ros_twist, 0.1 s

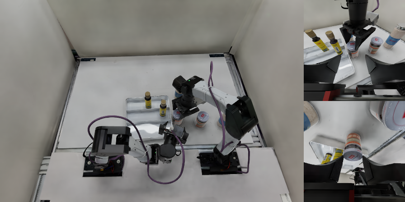R 233 -103 100, 0 0 -100, -91 -41 0, 62. L 146 -76 131, 93 -36 -3, -37 -93 -3, 86. Camera -189 35 950, 51 1 -86, -2 -100 -2

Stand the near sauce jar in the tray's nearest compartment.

right_twist: {linear: {x: 0.005, y: -0.001, z: 0.106}, angular: {x: 0.02, y: -0.02, z: 0.00}}
right_gripper: {position: 0.020}
left_twist: {linear: {x: 0.000, y: 0.000, z: 0.000}, angular: {x: 0.00, y: 0.00, z: 0.00}}
left_gripper: {position: 0.086}
